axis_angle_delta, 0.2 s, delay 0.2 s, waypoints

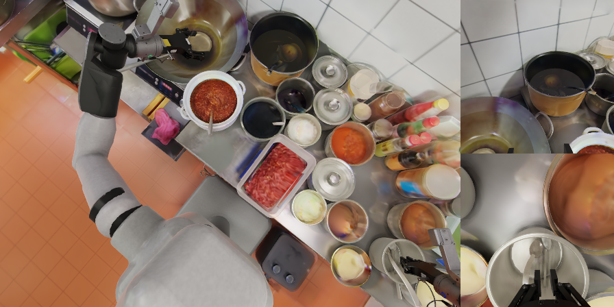R 365 -495 352, 12 9 -99, 62 -79 1, 13. L 469 426 483, 76 -31 -57, -38 -92 -1, 70. Camera 173 63 1187, 13 10 -99, 63 -78 0

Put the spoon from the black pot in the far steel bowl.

right position: 2.0 6.4 6.7; rotation: 0.39 -0.77 0.51 19.8; gripper: 2.5
